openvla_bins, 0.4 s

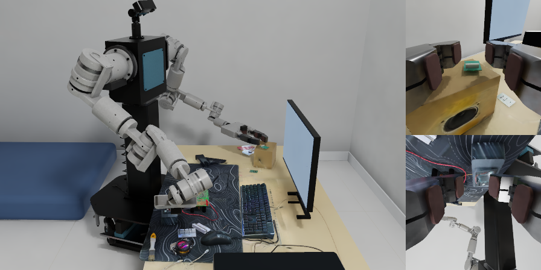R -117 306 1673, -7 26 96, -100 0 -8, 52. L 345 33 2263, 64 30 -70, -76 25 -60, 53. Camera 962, 0 -94 -34

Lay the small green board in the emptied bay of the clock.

128 128 128 128 128 128 130 101 110 158 129 128 129 119
